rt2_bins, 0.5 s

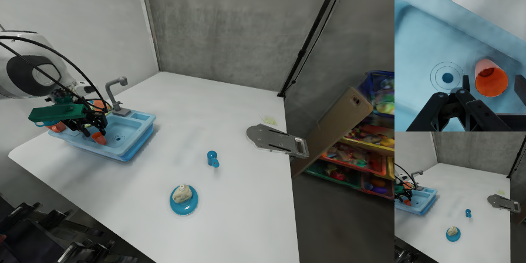R 477 211 101, -1 0 -100, -55 83 1, 59. Camera 288 -335 483, 67 28 -69, 39 -92 1

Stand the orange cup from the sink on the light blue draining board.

0 128 128 121 128 128 128 85
